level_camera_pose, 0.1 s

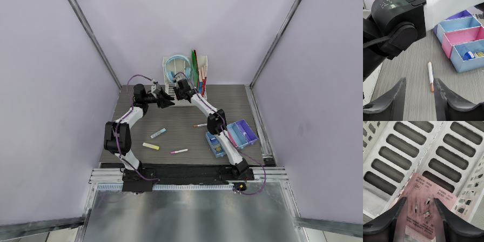R -46 874 740, -39 63 68, 87 0 50, 29. L -74 693 546, 100 0 5, 5 -3 -100, 30. Camera 966, -3 86 50, 100 3 0
R489719435461563568587500550029 L482673387600500505505497400030

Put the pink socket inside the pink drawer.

R489719435461563567587500550029 L482673387600500505505497400029
